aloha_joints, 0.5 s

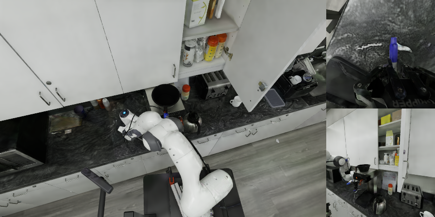R joints 30 69 6 -78 -25 146 91, 574 378 69, 9 -11 -99, 63 77 -3, 19. Camera -89 198 1412, 55 -4 -84, -7 -100 0
[0.527, 1.201, 0.100, -1.366, -0.440, 2.541, 1.593, 0.22]

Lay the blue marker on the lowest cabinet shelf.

[0.521, 1.167, 0.109, -1.399, -0.436, 2.543, 1.597, 0.00]
